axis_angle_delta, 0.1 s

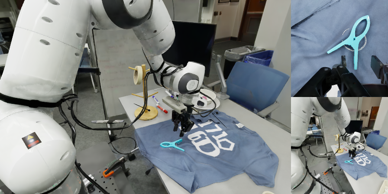R 519 101 87, -27 -4 -96, 10 99 -6, 47. Camera 89 -321 637, 44 75 -50, 84 -53 -5

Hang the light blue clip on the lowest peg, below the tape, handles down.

position: 1.3 0.0 -1.7; rotation: 0.85 0.51 -0.16 3.6; gripper: 4.7
